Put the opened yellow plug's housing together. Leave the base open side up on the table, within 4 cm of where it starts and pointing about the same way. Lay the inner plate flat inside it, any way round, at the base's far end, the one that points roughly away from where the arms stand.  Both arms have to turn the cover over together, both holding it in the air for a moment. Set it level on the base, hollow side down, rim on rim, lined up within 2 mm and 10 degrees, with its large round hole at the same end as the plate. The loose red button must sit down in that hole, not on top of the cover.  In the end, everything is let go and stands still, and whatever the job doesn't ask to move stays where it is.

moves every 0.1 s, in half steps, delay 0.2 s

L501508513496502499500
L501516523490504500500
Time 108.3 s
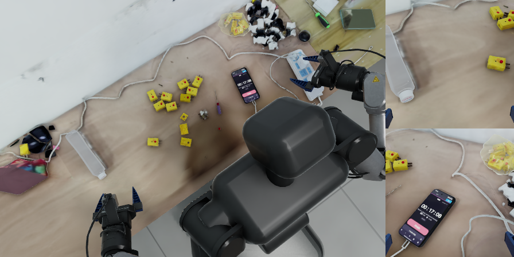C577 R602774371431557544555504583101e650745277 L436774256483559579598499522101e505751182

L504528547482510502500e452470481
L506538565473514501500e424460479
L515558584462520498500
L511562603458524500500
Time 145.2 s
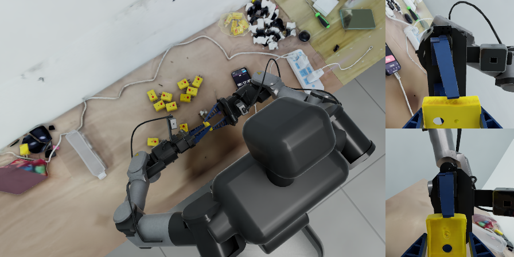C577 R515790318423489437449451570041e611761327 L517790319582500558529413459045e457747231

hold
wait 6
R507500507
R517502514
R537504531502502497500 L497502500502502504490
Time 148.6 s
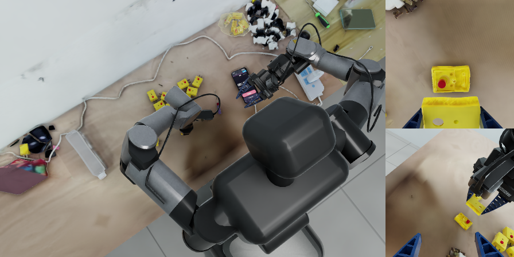C577 R549788341427532440432456559048e638732342 L493818325500600500517500401045e463709282

L496500499
L496500499
L496500499
hold
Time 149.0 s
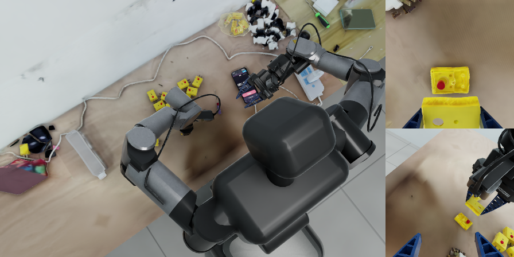C577 R549788341427532440432456559048e638732342 L493819325500600500517500401045e463711282

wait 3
L500506500
L500512500
L502524501
L503536502502498501490
L503544500e505546493
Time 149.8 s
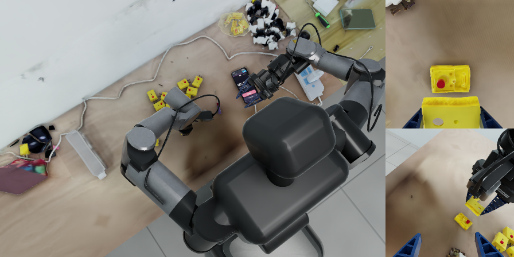C577 R549788341427532440432456559048e638732342 L492820325499600501517501401045e463713281

L503546500e505552489
L507538497
L506528499501498498490
L503518502
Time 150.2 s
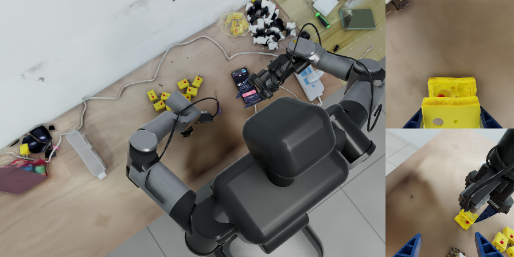C577 R549788341427532440432456559048e638732342 L492829325498600501518501402045e464720281

L501514498
L502508501
L503504500
L503502500500504500490
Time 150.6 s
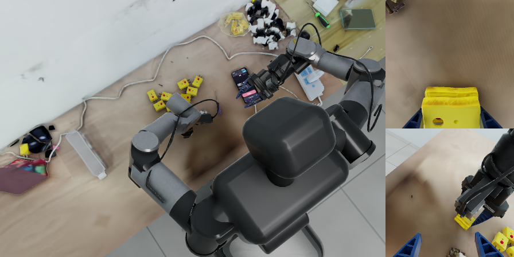C577 R549788341427532440432456559048e638732342 L492832325499600502519502402045e465723281

Le499510494
Le499510494
L504502501
hold
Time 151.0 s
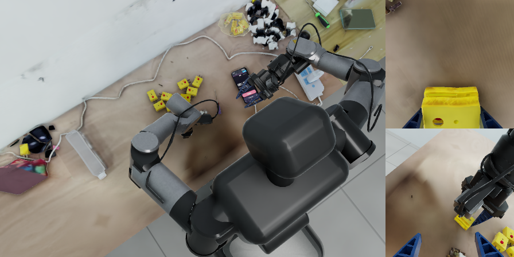C577 R549788341427532440432456559048e638732342 L492832325499600502517502402045e465724280

hold
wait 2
L502500501
L500498500
L503498500
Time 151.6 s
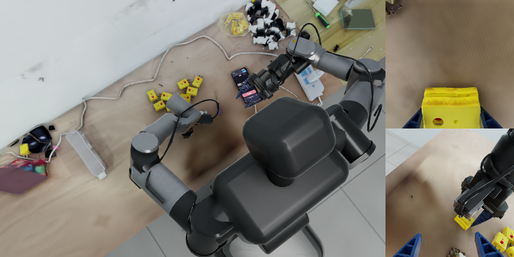C577 R549788341427532440432456559048e638732342 L492832325499600502517502402045e465724280

hold
L501500498502506501490
L500500500502510501490
hold
L496498502
L497498500
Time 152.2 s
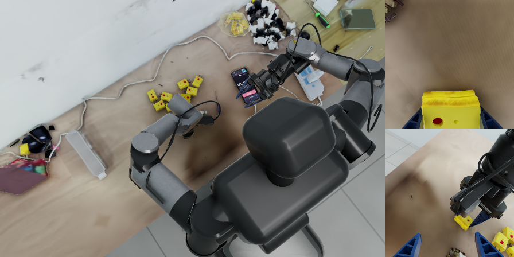C577 R549788341427532440432456559048e638732342 L493832325499600502513502401045e465724280

L497498500
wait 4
L499500502
hold
L499500502500498500490
L499500502500496500490
hold
hold
hold
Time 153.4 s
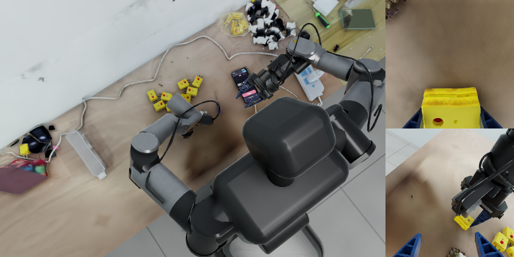C577 R549788341427532440432456559048e638732342 L492832325499600503514503401045e465724280

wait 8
L500500500498504499490
hold
hold
hold
hold
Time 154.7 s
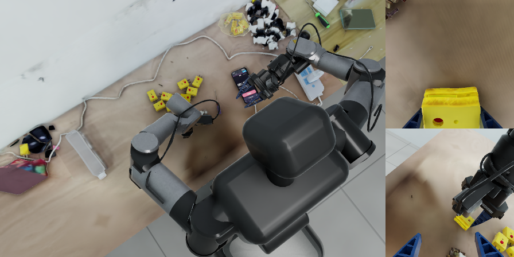C577 R549788341427532440432456559048e638732342 L492832325499600502513502401045e465724280

hold
hold
hold
hold
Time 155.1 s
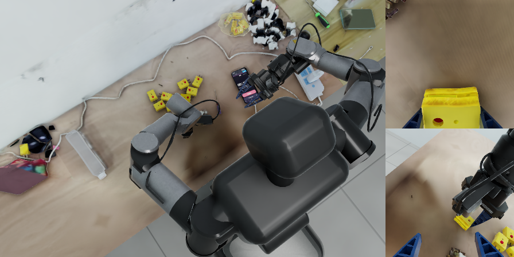C577 R549788341427532440432456559048e638732342 L492832325499600502513502401045e465724280

L500500500500500500514
L500500500500500500512
L500500500500500500508
hold
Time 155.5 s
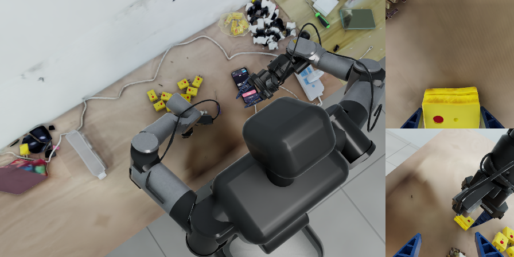C577 R549788341427532440432456559048e638732342 L492832325499600502513502401052e465724280

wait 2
L500492500
L500486500
L499472502
L496460502
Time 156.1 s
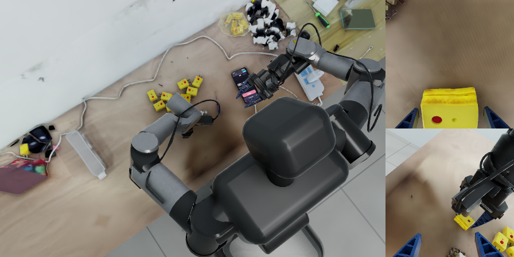C577 R549788341427532440432456559048e638732342 L493832325499600502513502401056e465723280

L498456503
L498456503
L498468503
L498478503
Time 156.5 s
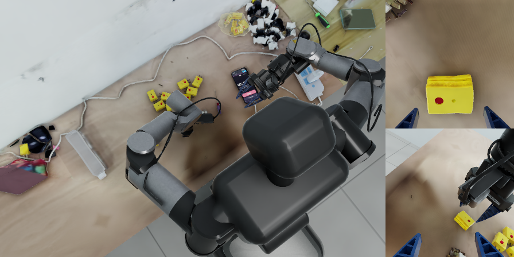C577 R549788341427532440432456559048e638732342 L493824325499600501513501401056e463719280

L497488500
L497494500
hold
hold
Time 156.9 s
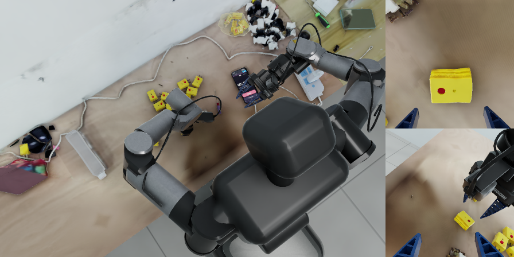C577 R549788341427532440432456559048e638732342 L493820325499600502513502401056e462716280

L497498500
L497498500
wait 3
L499502502500508500500
L499504502500514500500
L499508502500532500500
L500510503500550500500
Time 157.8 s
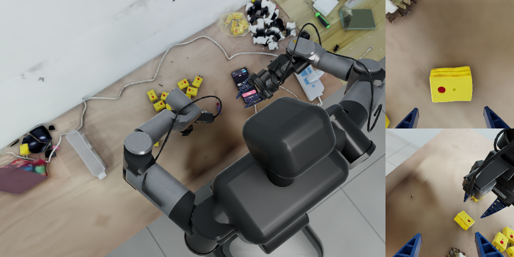C577 R549788341427532440432456559048e638732342 L493820325499600502509502400056e462716279

L502512501499558502500
L503514502499564502500
L502514504500564500495e502516497
L500514503500564500495e501518496
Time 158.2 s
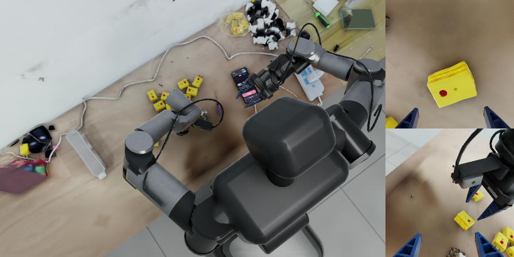C577 R549788341427532440432456559048e638732342 L492822325499600502470501405056e462717280

L502516501498566499495
L500516503497568500500
L503518502497566500500
L503516502500564500500
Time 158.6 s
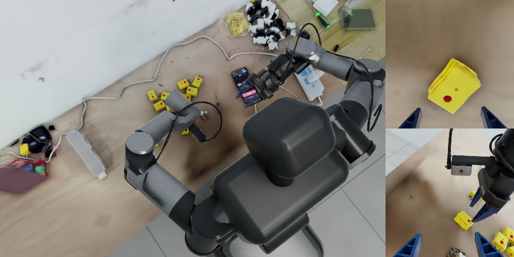C577 R549788341427532440432456559048e638732342 L491825326499600501427501432051e463719279

L502516501500554500500e502518494
L502520501500546500500e503522495
L504526501498530499500
L504528501500518500500
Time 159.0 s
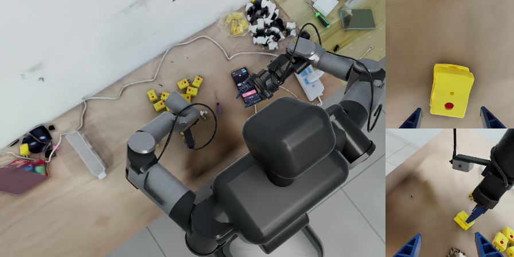C577 R549788341427532440432456559048e638732342 L491828327499600501404500471050e464721280

L504526498500508500500
L502524497
L501516498
L503510500
